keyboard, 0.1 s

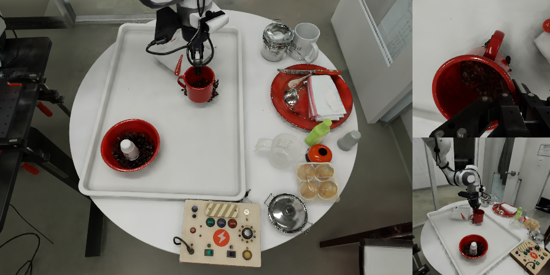R -29 646 558, 1 98 -17, -7 17 98, 7. Camera 741, -1 89 45, 100 1 0

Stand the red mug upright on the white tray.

> x7
